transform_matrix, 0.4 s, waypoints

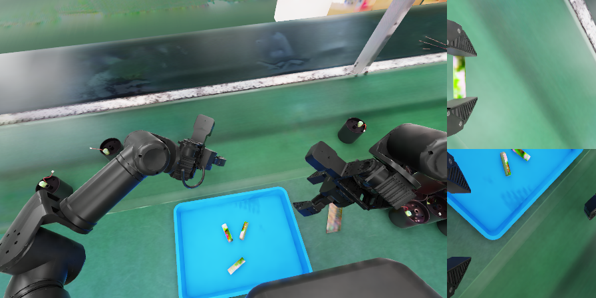R 311 -196 151, 25 24 -94, 68 -73 0, 87. L 518 42 84, 42 -24 -87, -57 -82 -5, 58. Camera 142 73 784, 49 -10 -87, -19 -98 0
right matrix: 0.685 0.685 0.247 0.311 0.643 -0.729 0.237 -0.196 0.343 -0.004 -0.939 0.151; gripper: 0.087
left matrix: 0.705 -0.568 0.425 0.518 -0.517 -0.821 -0.241 0.042 0.486 -0.050 -0.873 0.084; gripper: 0.058

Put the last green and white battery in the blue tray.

right matrix: 0.685 0.685 0.248 0.311 0.642 -0.729 0.238 -0.196 0.343 -0.004 -0.939 0.151; gripper: 0.088
left matrix: 0.497 -0.852 0.164 0.339 -0.829 -0.522 -0.203 0.060 0.258 -0.035 -0.965 0.070; gripper: 0.017
